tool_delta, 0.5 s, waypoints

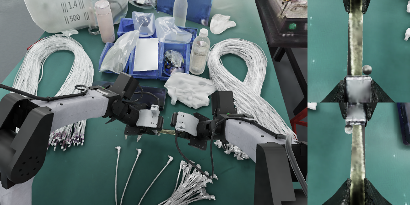R 91 654 384, -58 74 35, 21 -28 94, 16. L -4 659 404, 64 77 4, -21 23 -95, 28. Camera 716, 0 79 62, 100 0 0

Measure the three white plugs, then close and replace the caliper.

R514488523507493503484 L465516484498498497472
